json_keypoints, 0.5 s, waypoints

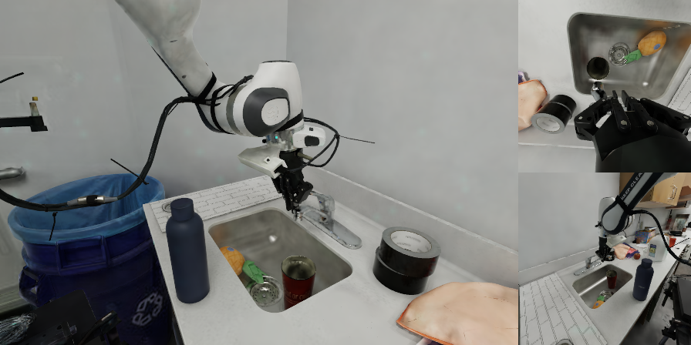R 633 10 127, 15 -4 -99, 17 99 -1, 17. Camera 173 -342 447, 65 67 -36, 71 -70 -1
{"arm": {"points": [615.5, 15.1, 246.0, 629.9, -7.9, 127.6, 636.3, 28.8, 127.1]}}

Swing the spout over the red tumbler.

{"arm": {"points": [638.0, 28.3, 244.3, 652.2, 6.0, 125.7, 659.2, 42.9, 125.6]}}
